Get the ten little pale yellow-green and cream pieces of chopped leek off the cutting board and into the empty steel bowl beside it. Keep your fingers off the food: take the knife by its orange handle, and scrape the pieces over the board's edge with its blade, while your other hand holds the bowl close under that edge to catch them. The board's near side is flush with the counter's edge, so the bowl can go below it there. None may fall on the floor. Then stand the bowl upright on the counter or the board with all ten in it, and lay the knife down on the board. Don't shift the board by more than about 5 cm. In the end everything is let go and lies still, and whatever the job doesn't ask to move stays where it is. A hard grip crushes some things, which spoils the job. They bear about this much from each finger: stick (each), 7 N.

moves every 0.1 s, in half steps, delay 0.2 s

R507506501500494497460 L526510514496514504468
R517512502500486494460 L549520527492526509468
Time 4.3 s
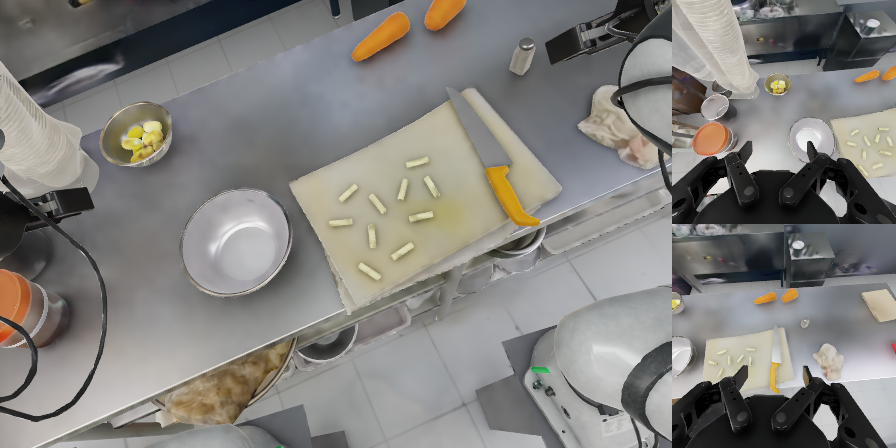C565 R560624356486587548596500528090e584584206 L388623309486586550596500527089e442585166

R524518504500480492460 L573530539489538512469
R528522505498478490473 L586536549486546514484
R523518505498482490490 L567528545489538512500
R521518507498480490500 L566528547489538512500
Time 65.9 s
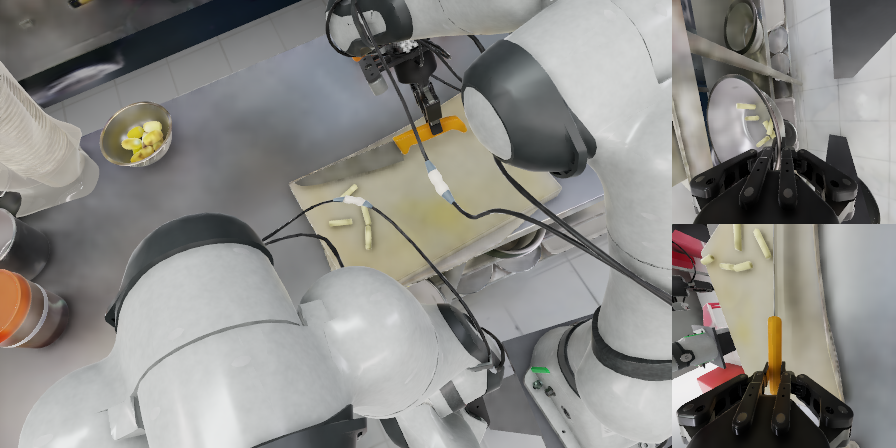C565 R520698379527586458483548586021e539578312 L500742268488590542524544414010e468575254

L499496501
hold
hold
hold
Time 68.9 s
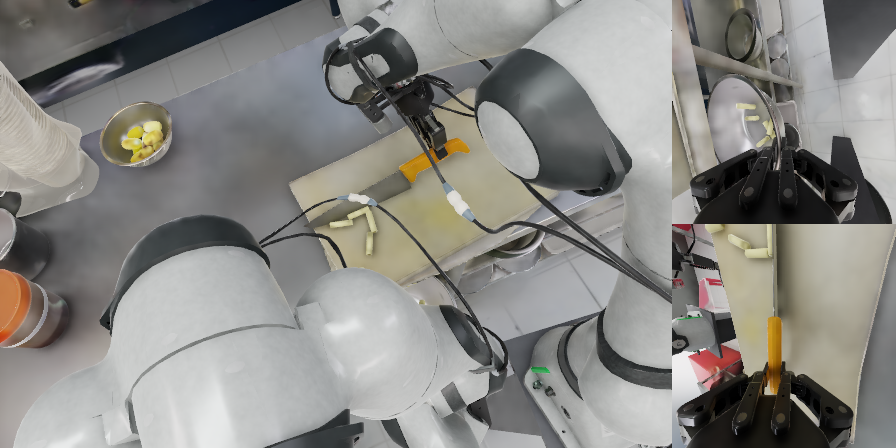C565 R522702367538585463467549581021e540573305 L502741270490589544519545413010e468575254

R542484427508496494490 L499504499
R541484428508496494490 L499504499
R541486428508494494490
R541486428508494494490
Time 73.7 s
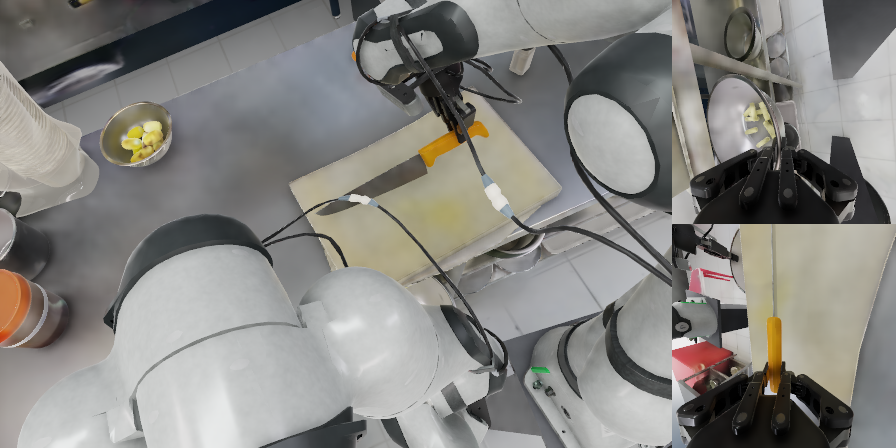C565 R530689368531590470457541581021e552564296 L502742270490589544520545413010e468575254

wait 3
R499512504490498490490 L506500470500498500490
R496524510477494481490 L513500443
R493536516470492474490 L519500413500494500490
R486550526467490468490 L519500394500492503490
R486548526474490475490 L512502406500492503490
R486548526473490474490 L509502406500492503490
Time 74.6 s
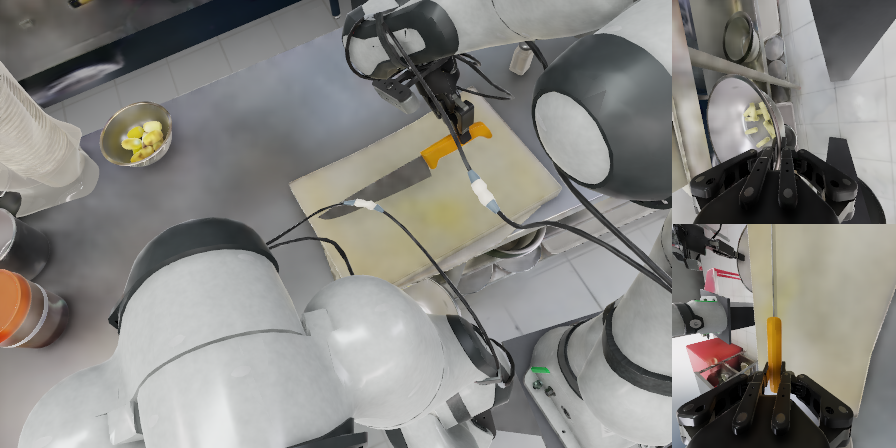C565 R531690367538584462460552575021e547568300 L504742264491590543521544413010e469575253

R489542523471490472490 L508500408500492503490
R493526519477492478490 L505502425500490506490
R495530523477492478490 L509474439500488506490
R498534526475490476490 L510448452500486506490
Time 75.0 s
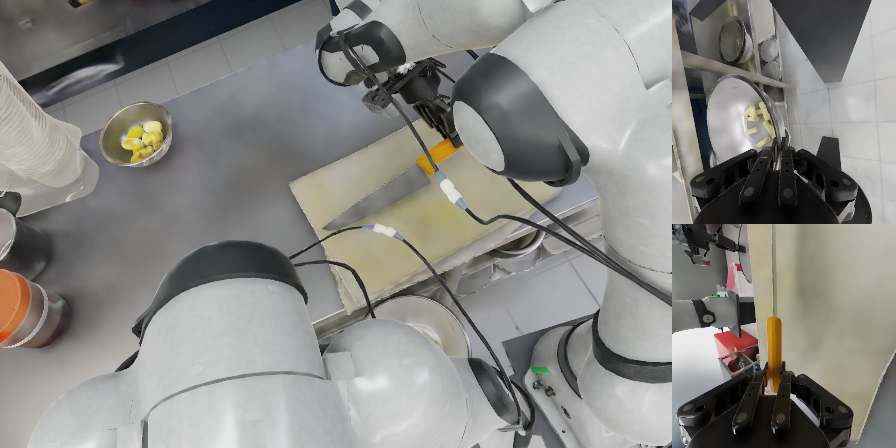C565 R529697369551572453465567565021e535580311 L506741252491590543522544413010e471575248

R502524521480492481490 L506450467499488504490
R503526520487494488490 L505426486500492503490
R507524518494494492490 L501404499501492501490
R512516514497496494490 L496396504503494503490
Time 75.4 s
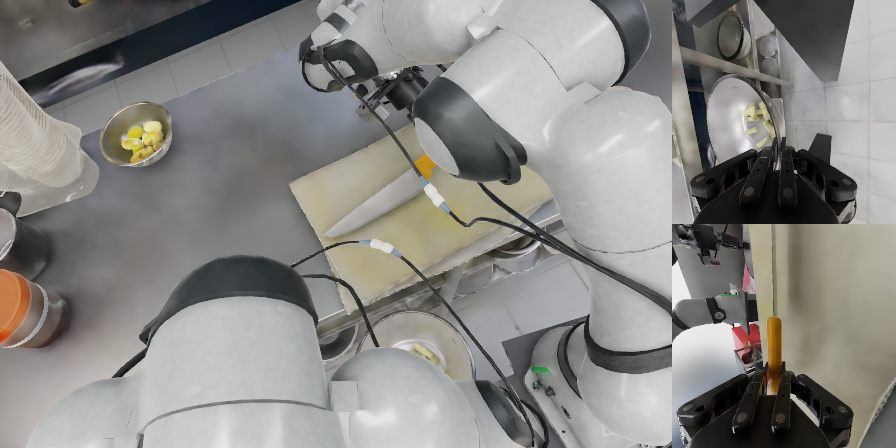C565 R527701370558561447470577556021e528592318 L509738244488590542527544414010e471573245

R513504510 L490382507503494503490
R513496510 L485378507
R514496508 L483374506503496500490
R514496508 L483402506
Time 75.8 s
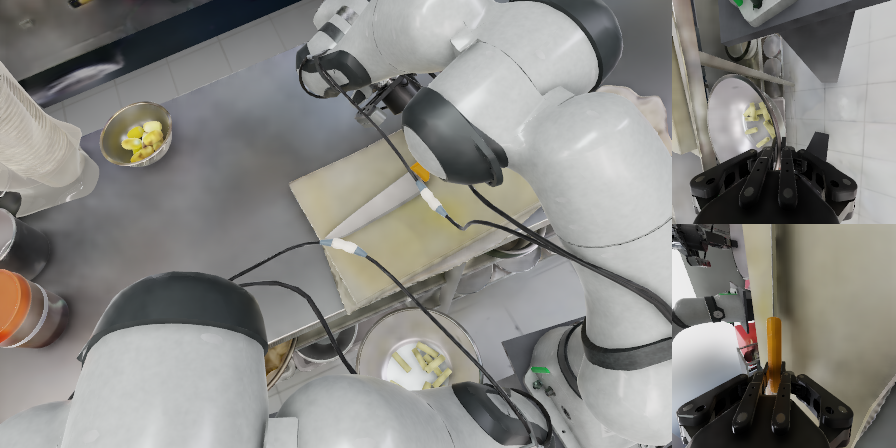C565 R526705371560559446471579555021e526597321 L511727244485590541530543415010e462567239

R516496507 L485402507504498498490
R516498507 L485400505503496500490
R514498505 L489392500501494501490
R511498505 L493410502
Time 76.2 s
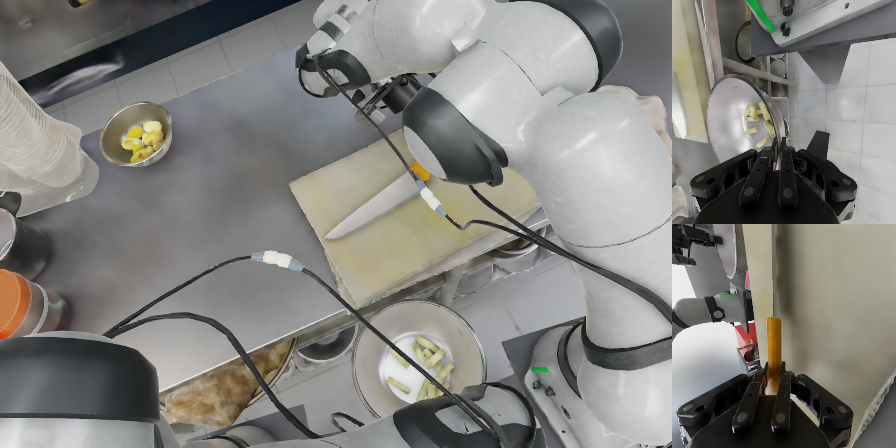C565 R526704372560559446472579555021e526597321 L511713245484590541531544416010e449560229

R507498504 L487408510503494497490
R503498503 L478408515501492499490
L468404519500488500490
L457420536500484497490
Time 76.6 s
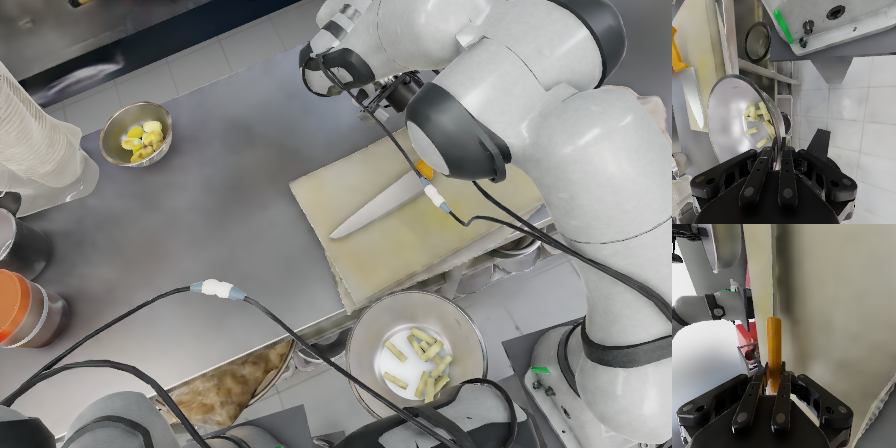C565 R528704373561558446472579554021e527597321 L510702247482589541534545418010e438558220

L444438549500482497490
L433458555498480496490
L444474538497484497490
L444484538496484499490
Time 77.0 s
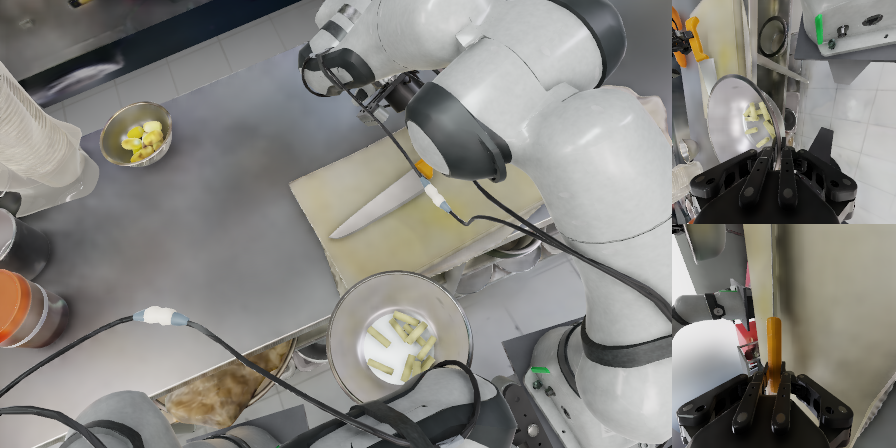C565 R528704373561558447472579554021e527597322 L505692254478588541541547422010e429557214

L446486542496482499490
L440486554494480497490
L454486542496484496490
L450484546496484496490
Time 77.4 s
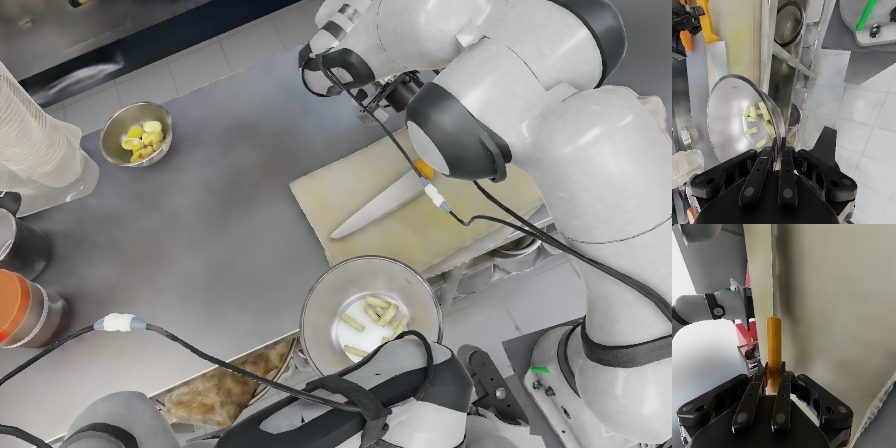C565 R528704373561558447472579554021e527597322 L496692262473588540548548427010e424557212

L450484549498484496490
L443484559498482496490
L457484548498486496490
L453484555500486497490
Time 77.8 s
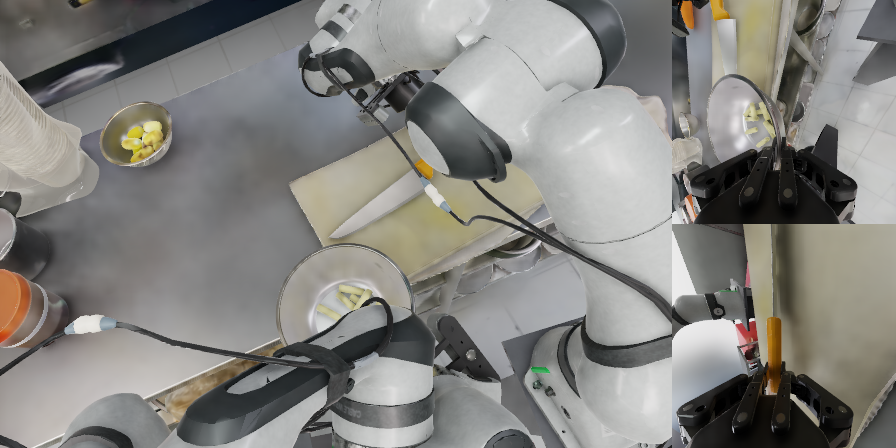C565 R528704373561558447472579554021e527597322 L488692270469588535556547432010e422557212

L453482560501486496490e485506475
L446482570503484497490e488504478
L457484559503490497490
L455484562503490497490
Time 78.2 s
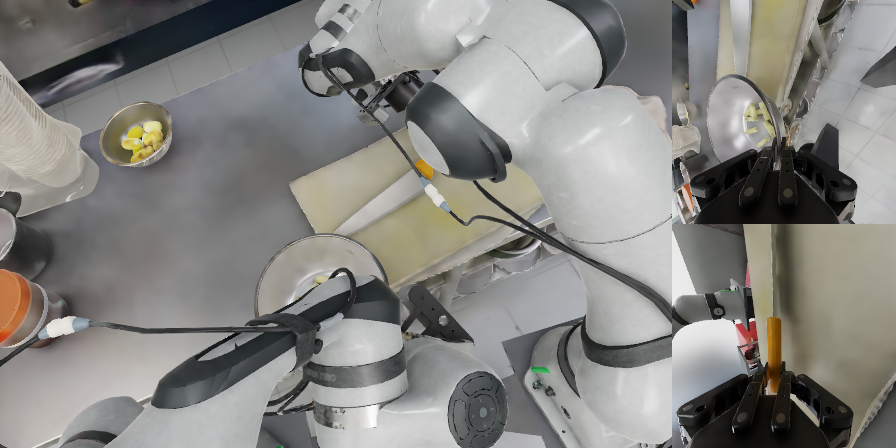C565 R528704373561558447472579554021e527597322 L480692277465588531563547438010e422557212

L455486562503488494490
L449486570503486494490
L462488557503490494490
L457488559501488496490
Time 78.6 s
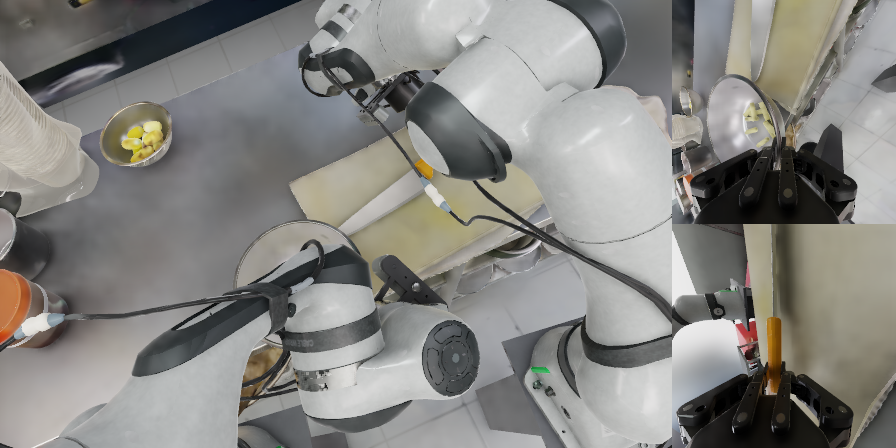C565 R528704373561558447472579554021e527597322 L472691286461588528568548445010e423557212

L456490563503488497490
L449490570503484497490
L464492557501488496490
L466496562500486497490
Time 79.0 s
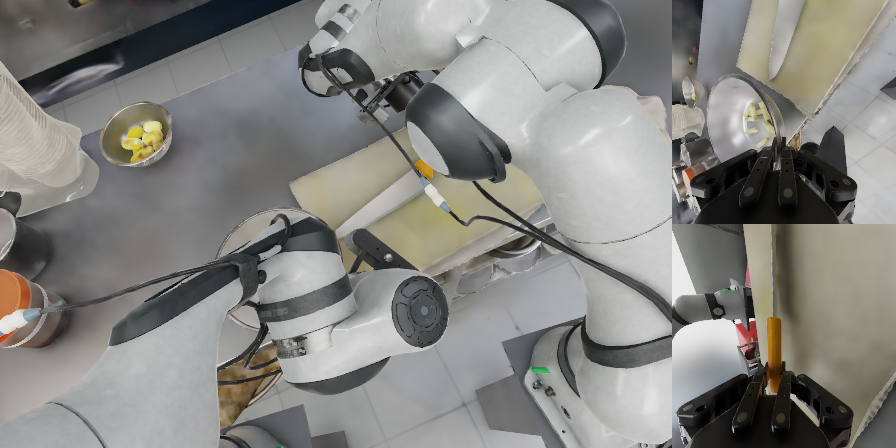C565 R528704373561558447472579554021e527597321 L465691293459588526572548451010e423557213

L466496567500486497490
L461498579499484499490
L475502567497488497490
L472506570497486497490
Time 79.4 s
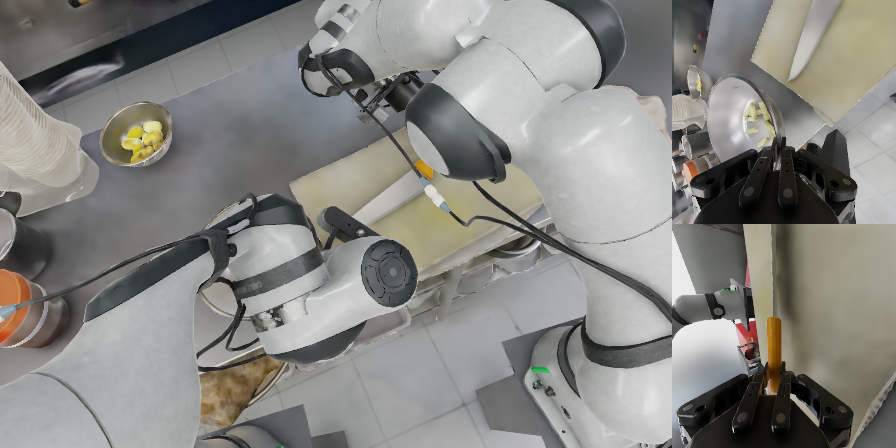C565 R528704373561558447472579554021e527597321 L456690301457587523577549459010e424557214

L470508574497484497490
L461508584499482499490
L472506570499486499490
L475528567499486499490
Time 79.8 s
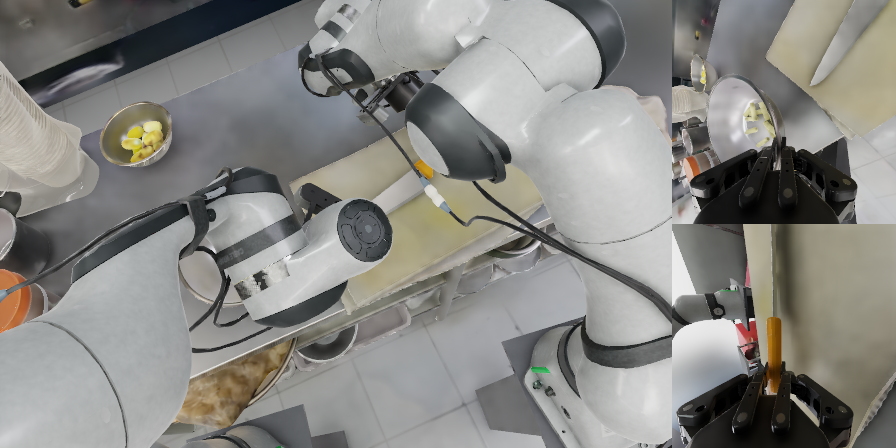C565 R528704373561558447472579554021e527597321 L448689309455587519580549466010e426556219

L480546561499488499490
L486550555500490497490
L495562543500492497490
L505562532
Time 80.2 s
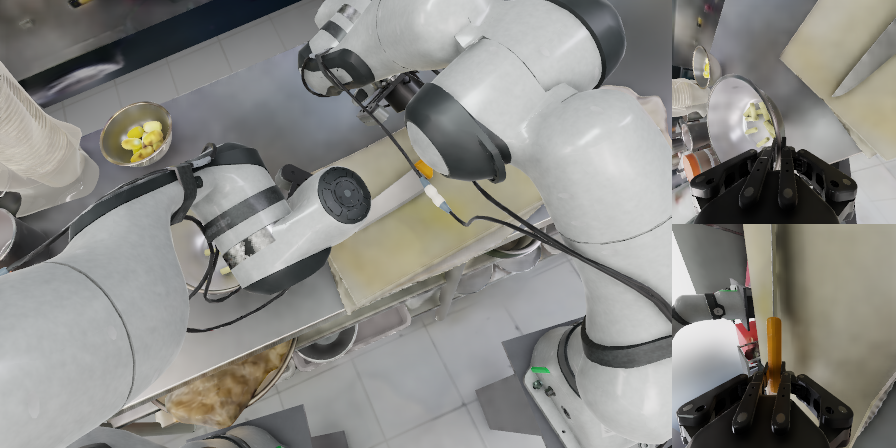C565 R528704373561558447472579554021e527597321 L441691317453587515583549472010e428556226

L513558524
L515548519
L515538519
L512532520
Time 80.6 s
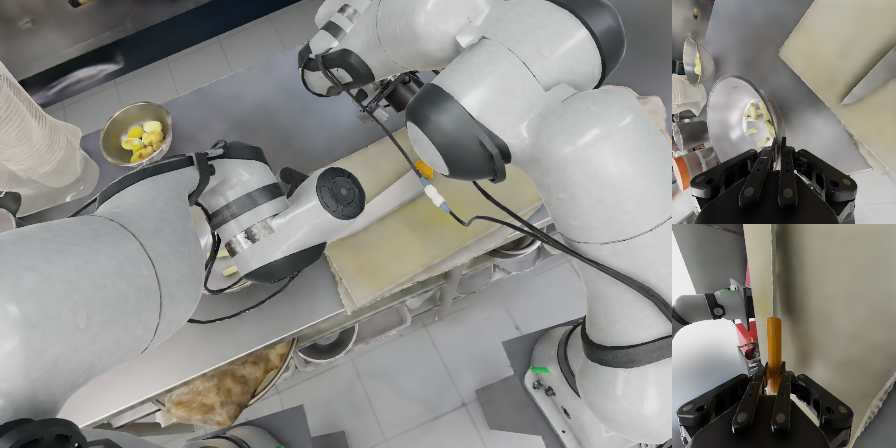C565 R528704373561558447472579554021e527597321 L439700320453587513584549475010e430557237

L512526520
L510524518
L510524518
L510526518
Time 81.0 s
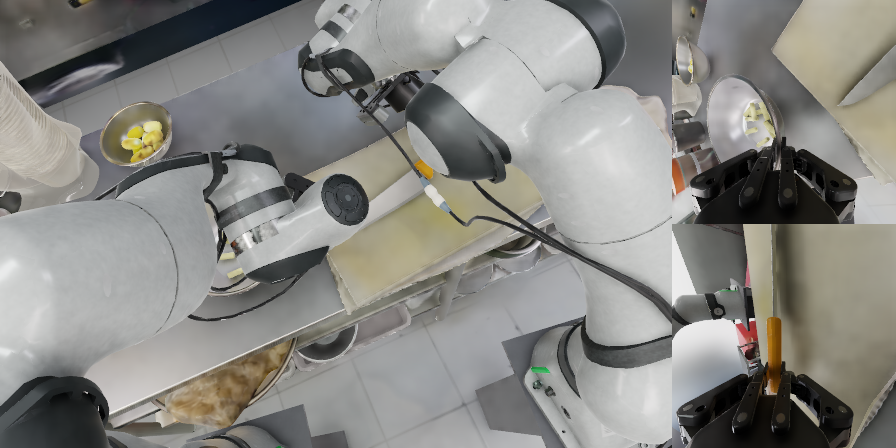C565 R528704373561558447472579554021e527597321 L439704320453587513584549475010e432558242

L509524517
L509520517
L509514517
L509508517
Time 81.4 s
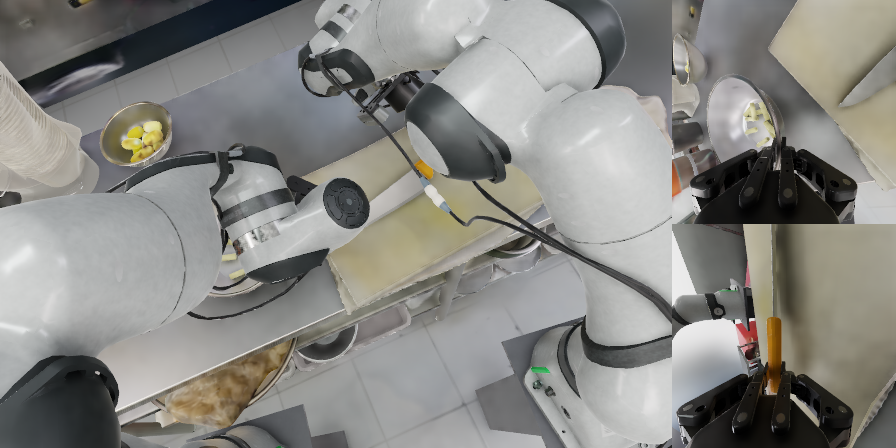C565 R528704373561558447472579554021e527597321 L439707320453587513583549475010e432559244

L509506517
L509504517
L509506514
L506506508
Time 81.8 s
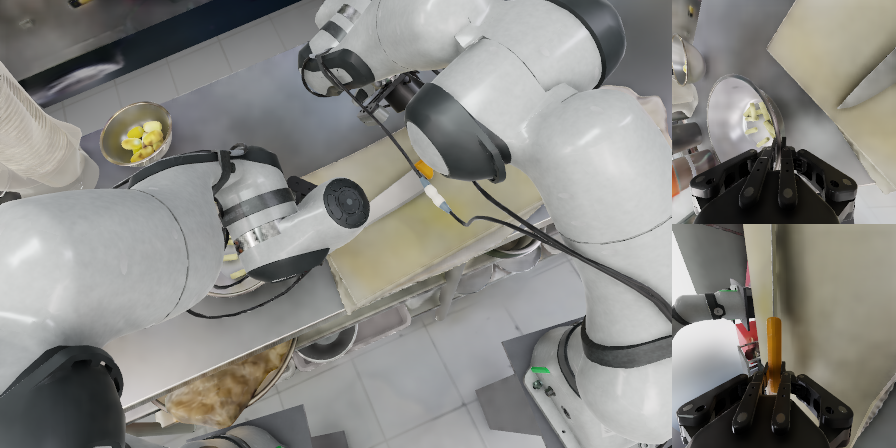C565 R528704373561558447472579554021e527597321 L440707320453587513584549475010e432559245

L504504504
hold
hold
hold
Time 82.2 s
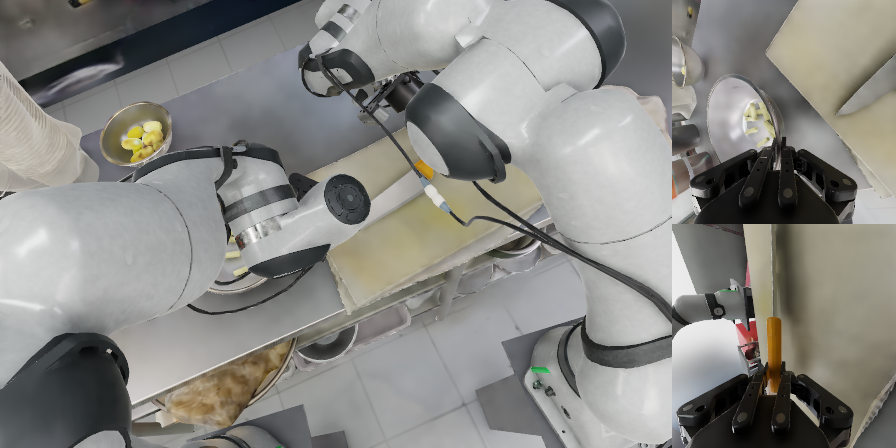C565 R528704373561558447472579554021e527597321 L441708322454588514584548475010e433559247

hold
R500500500500500500521 L500500497500500500530
R500500500500500500521 L500500497500500500530
R500500500501500501521 L500500497500500500530
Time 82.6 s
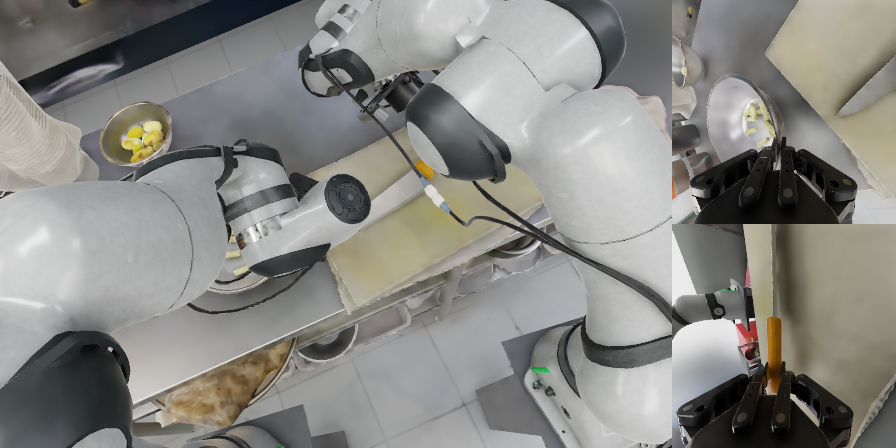C565 R528704373561558447472579554021e527597321 L441708323454588514584548475010e433560247

R500500500501500501513 L498500496500500500520
L498500496499500501508
L498500496
L498500496
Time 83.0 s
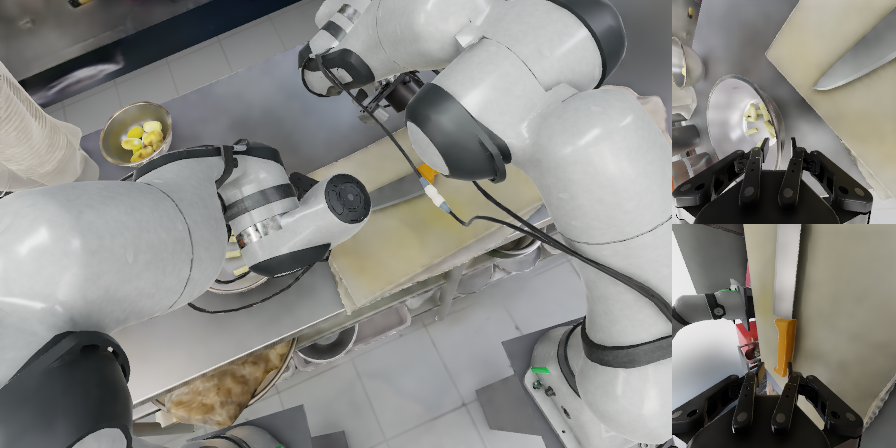C565 R528704373561558447472579554042e527597321 L441708323454588514584548475040e433560247

L498500496
R499504501 L498500496
R499504501 L500500494
R499504501
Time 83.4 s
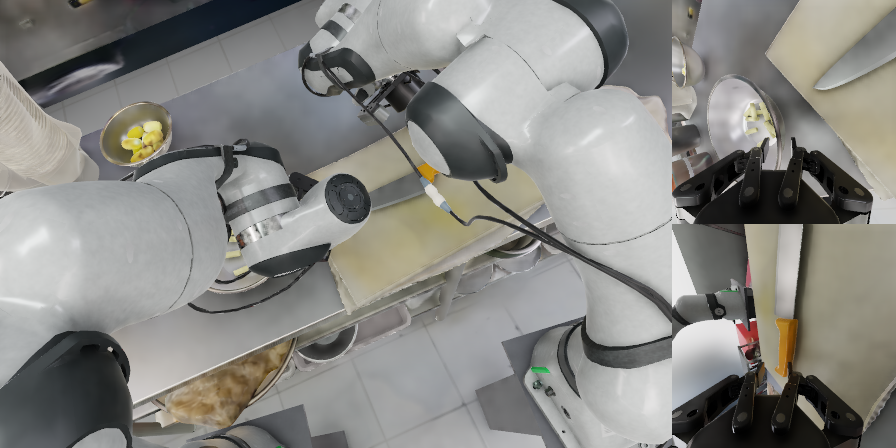C565 R528703372561558447472579554042e527596321 L441708323454588514584548475040e433560247

R497504503
R499504501 L511484494
L521466492
R483484514 L532444489
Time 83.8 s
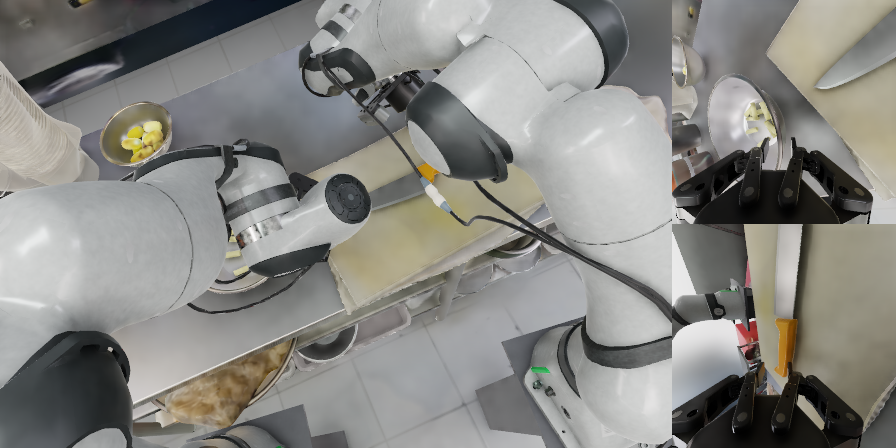C565 R528704372561558447472579554042e527596321 L440708323453587514584549475040e433560247

R467466529 L541424486
R457432536 L545408485
R453400538 L545402482
R460394533 L542408482
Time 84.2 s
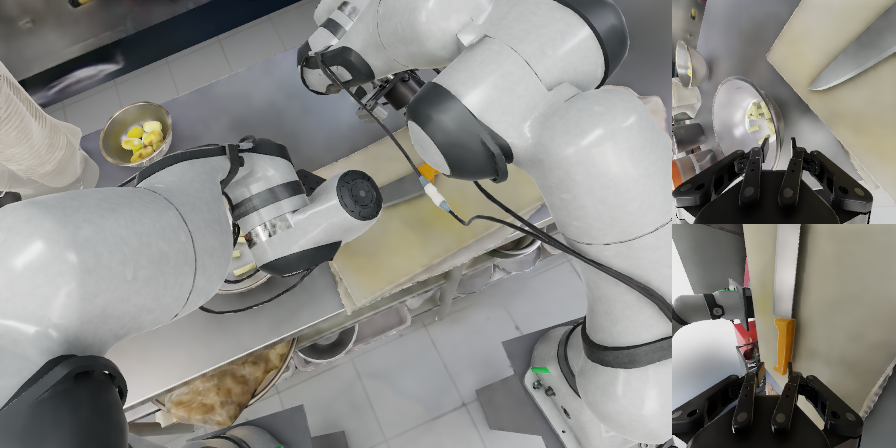C565 R527702374561560448471578556042e527596321 L444703322452587513583550475040e433559244

R469396526 L538418481
R481430517493498499500 L527444484
R492460511493498499500 L515466487497500494500
R499484507493496499500 L508482489497500494500
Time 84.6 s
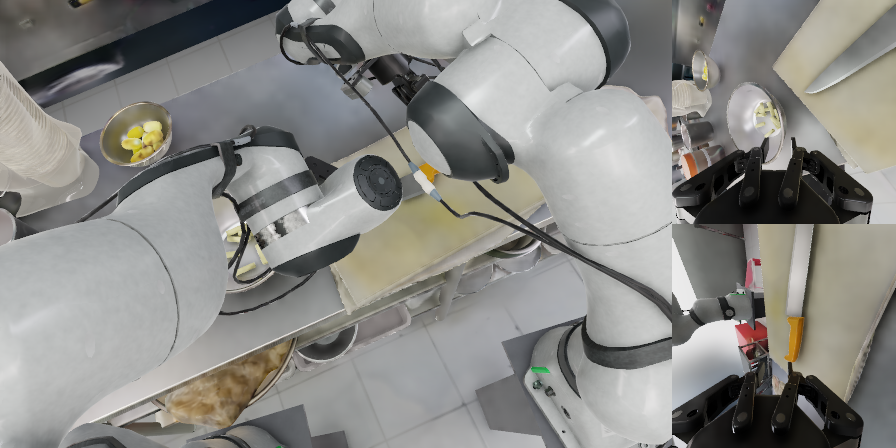C565 R521688378560561448472577557042e527595321 L449692321451586515583551476040e432557235

R502496504493496499500 L505492489494498494500
R502498504491496497500 L505494489494498494500
R502498504491496497500 L505494489496498496500
R502500507493498499500 L504492493
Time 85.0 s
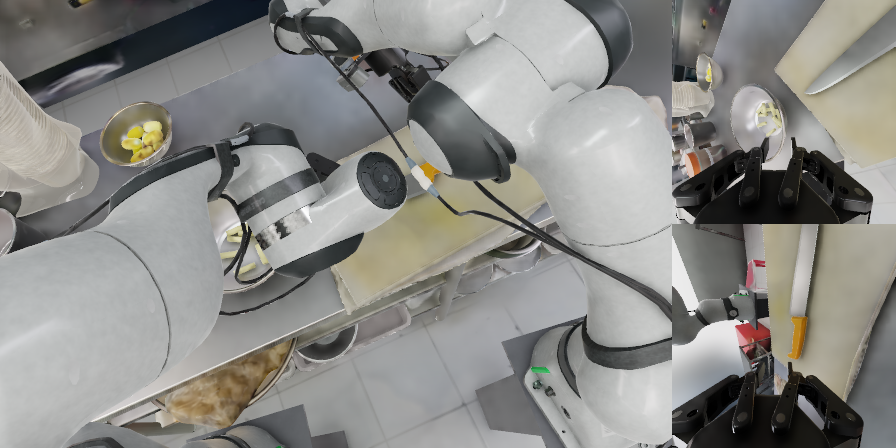C565 R520684378560561448472577557042e528595321 L450689320452586515583550476040e431557232

R502504510 L503490497
R502504510 L501492499
R502504507 L500494500
hold
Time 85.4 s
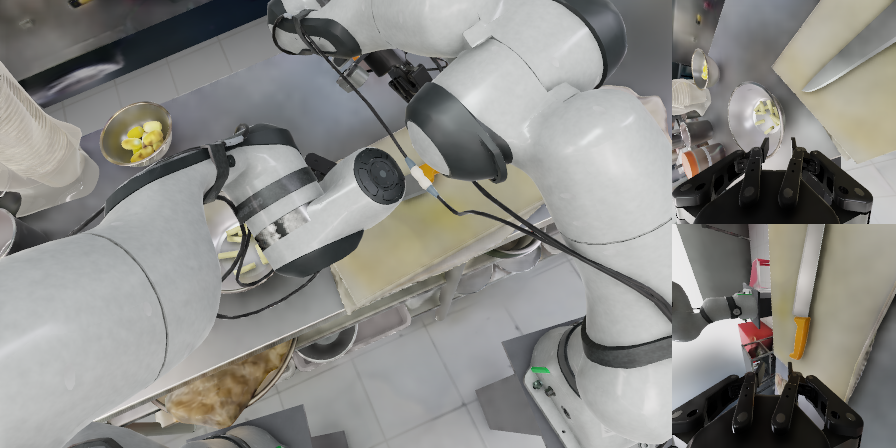C565 R520684378561559447471579555042e527596321 L451689319453587513584549475040e431557232

hold
R499496499
R498496496 L499504499
R500496497 L499504499
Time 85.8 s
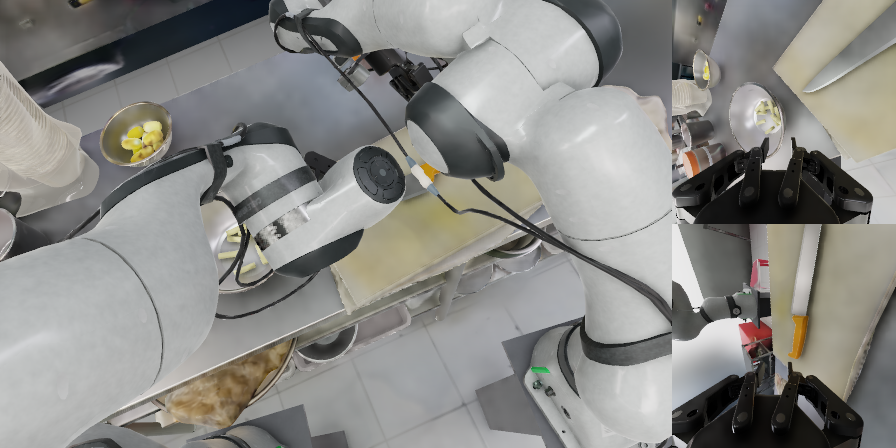C565 R521685380561558446472579554042e527598323 L451688319453587514584549475040e430556231

R500498497 L499504499
R501498496 L499504499
R501498496
R501498496
R501498496
R501498496
R501498496
R501498496
R501498496
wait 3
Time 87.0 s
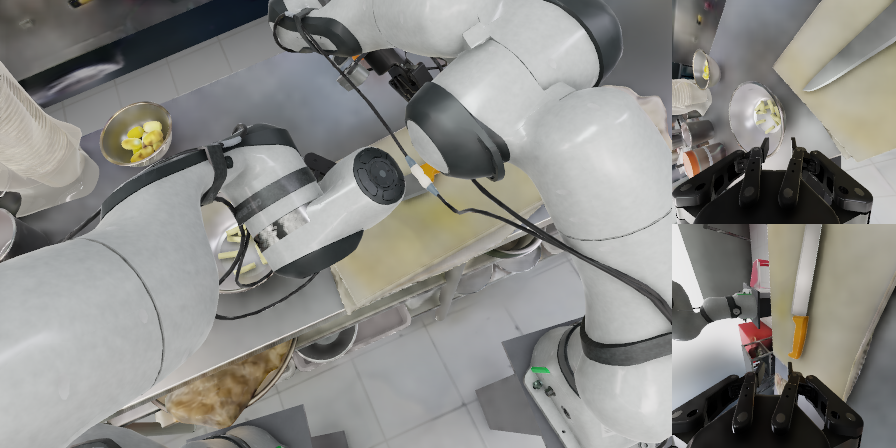C565 R520684379561559446471579554042e527598322 L451688319453587513584549475040e430556231

hold
hold
R497502503
R499502504
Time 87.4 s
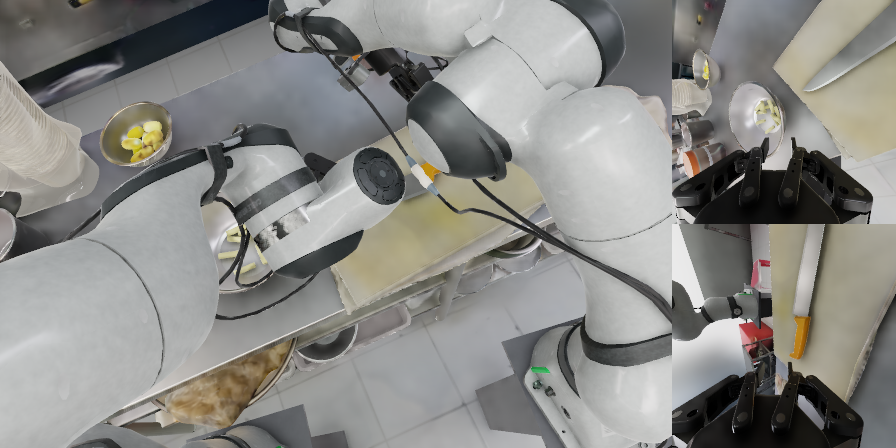C565 R521684379561558446471579554042e528597322 L451688319453587513584549475040e430556231

R499502504
R499502504
R499502504
R499502504
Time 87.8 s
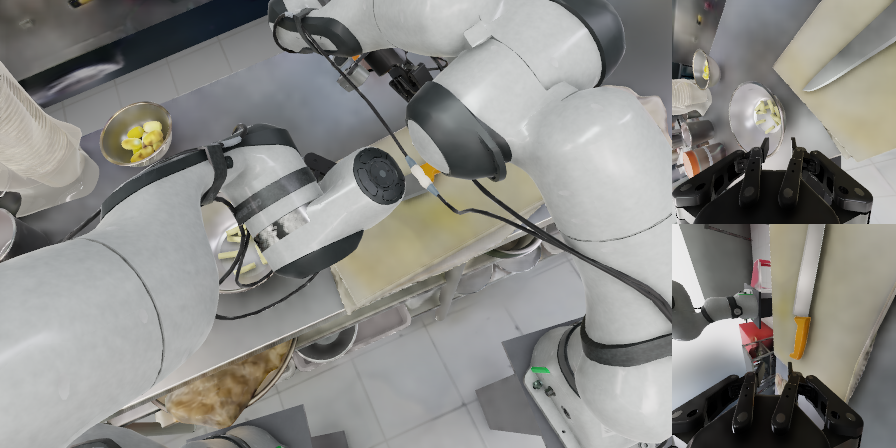C565 R520684379561558446471579554042e527597322 L451688319453587513584549475040e430556231

R499502504
R500502503
hold
hold
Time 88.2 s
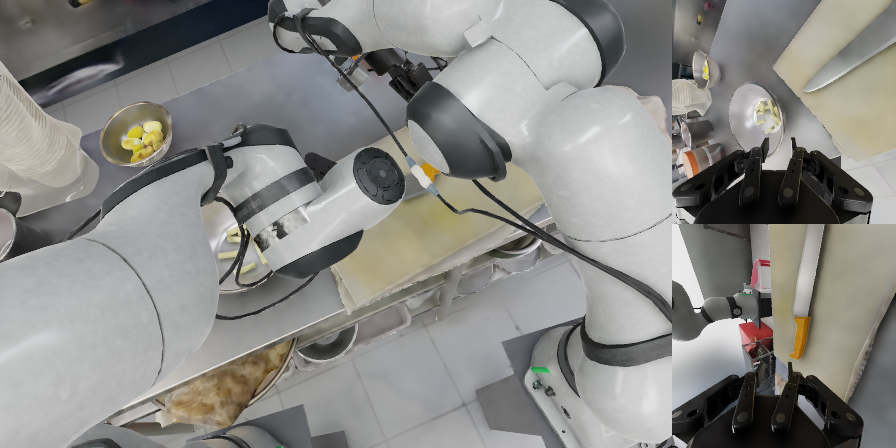C565 R520684379561558446471579554042e527597322 L451688319453587514584549475040e430556231

hold
hold
hold
hold
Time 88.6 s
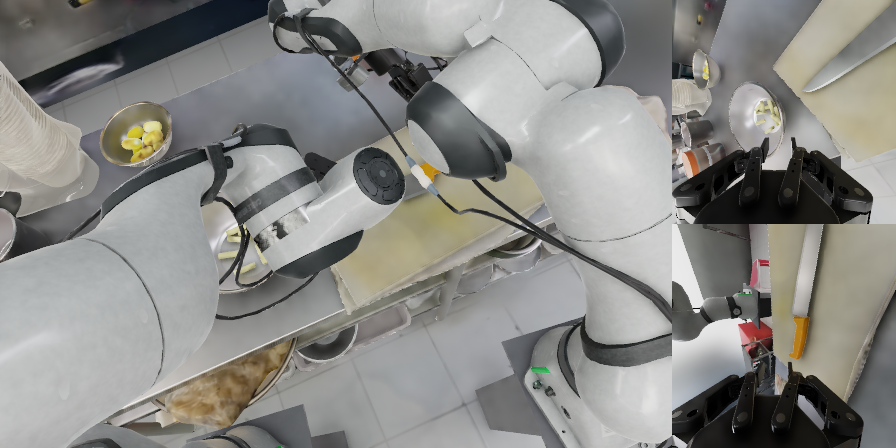C565 R520684379561559447471579554042e527597322 L451688319453587514584549475040e430556231

done
